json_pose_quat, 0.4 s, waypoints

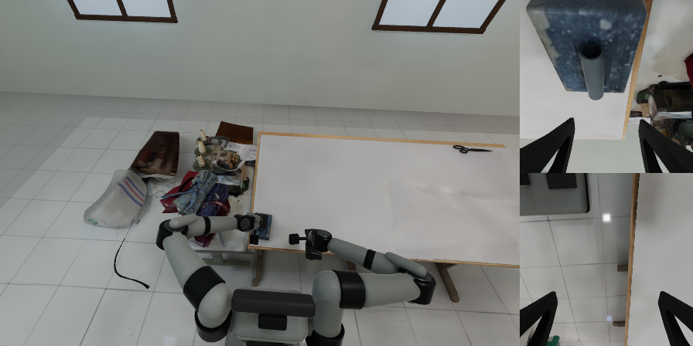R 299 -207 246, -1 -2 -100, 100 -8 0, 89. L 452 44 232, 54 -7 -84, 12 99 0, 56. Camera -91 33 1250, 65 1 -76, 2 -100 1
{"right": {"position": [0.299, -0.207, 0.246], "rotation": [0.006, 0.735, 0.678, -0.010], "gripper": 0.089}, "left": {"position": [0.452, 0.044, 0.232], "rotation": [0.283, 0.059, 0.957, -0.019], "gripper": 0.056}}

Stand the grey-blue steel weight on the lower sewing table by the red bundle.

{"left": {"position": [0.444, 0.033, 0.231], "rotation": [0.278, 0.064, 0.958, -0.020], "gripper": 0.058}}
